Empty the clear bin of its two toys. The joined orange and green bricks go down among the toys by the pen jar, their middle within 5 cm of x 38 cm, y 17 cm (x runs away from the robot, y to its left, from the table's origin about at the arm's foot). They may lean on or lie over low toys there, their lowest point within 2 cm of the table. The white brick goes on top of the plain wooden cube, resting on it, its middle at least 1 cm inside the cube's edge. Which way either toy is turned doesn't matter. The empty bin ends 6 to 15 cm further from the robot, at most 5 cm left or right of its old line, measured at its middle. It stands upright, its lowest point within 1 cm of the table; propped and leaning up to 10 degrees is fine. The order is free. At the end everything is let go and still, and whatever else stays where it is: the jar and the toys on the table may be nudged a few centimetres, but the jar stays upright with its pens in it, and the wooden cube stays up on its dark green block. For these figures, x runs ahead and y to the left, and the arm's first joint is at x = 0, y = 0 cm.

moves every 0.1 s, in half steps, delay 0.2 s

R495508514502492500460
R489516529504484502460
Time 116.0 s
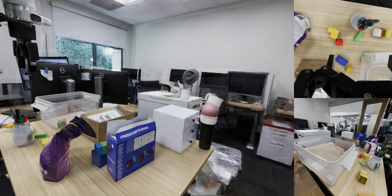C512 R386512390494600507415491552086e344440275

R481530553506472504460
R476542571508462506468
R477538565508468508478
R476542571509464510487
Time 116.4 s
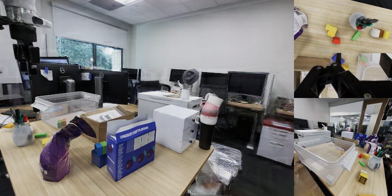C512 R384515395493599508410491543057e346438278

R474540577511462509500
R480530569511466509500
R476532575509464510500
R476532581509462512500
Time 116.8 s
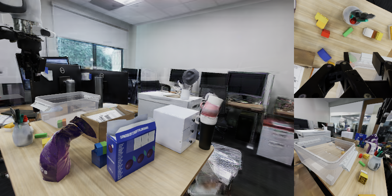C512 R380522404489599509404487524043e352435286

R480526575509466510500
R478530581509464512500
R476534585509462512500
R480528577507468512500
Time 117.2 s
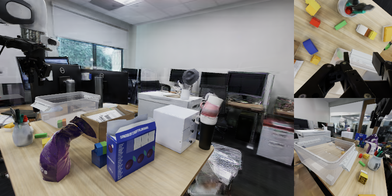C512 R377527412484598510402483509043e356433294

R478532581507466512500
R477534587507462512500
R480528579507466512500
R478532585507464512500
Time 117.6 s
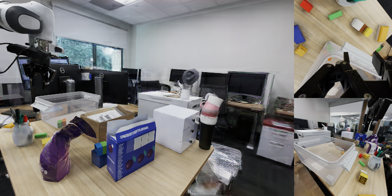C512 R373532421478597508403479491043e360431305

R477536589507462512500
R480530581507468512500
R478534585507466512500
R477538591505462514500
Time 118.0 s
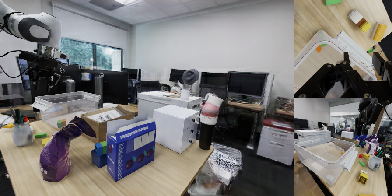C512 R369539432472596505408474471043e364432319

R480530581505466512500
R478536583503464514500
R474540583501460514500
R476532571501466514500
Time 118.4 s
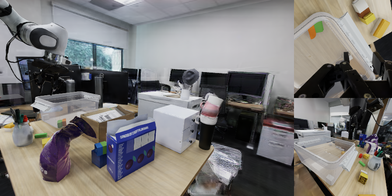C512 R366544441468595502414472457043e366435331

R472538574499464514500
R470542576499460516500
R473534565499466514500
R474542569497464516500
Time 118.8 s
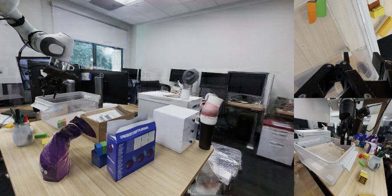C512 R363550449464593496424469443043e368440344

R474550571497462516500
R477542563497466514500
R477550565497464514500
R481550561497464512500
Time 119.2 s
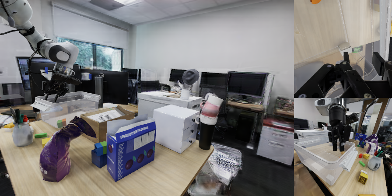C512 R359558457461591488437464431043e370448356

R485548557497464510500
R494534542496474506500
R496530530496478504500
R497526518498482504500
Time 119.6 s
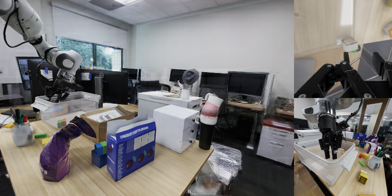C512 R355566464458589480451460423043e372458367

R495522510498484504500
R494520506498486502500
R496518504498486502500
R498514504498488502500
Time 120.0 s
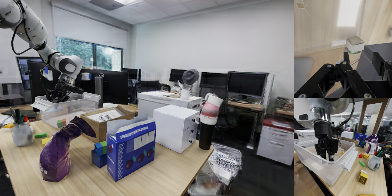C512 R354571466458588478456458420043e372463371

R498512504498488502500
R500512504498488500500
R500512502498488500500
R500508502498490500500
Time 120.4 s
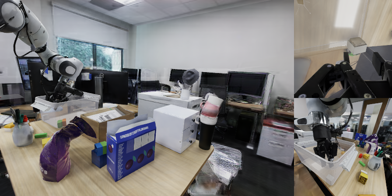C512 R353573466458587476459458419043e372465372

R502502502498492500500
R504498502
R506496502
R506494502
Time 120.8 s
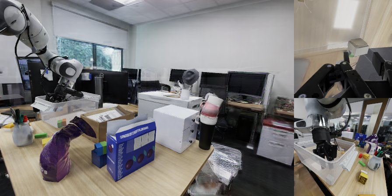C512 R352575466458587475461457419043e372467373

R506494502
R504496502
hold
hold
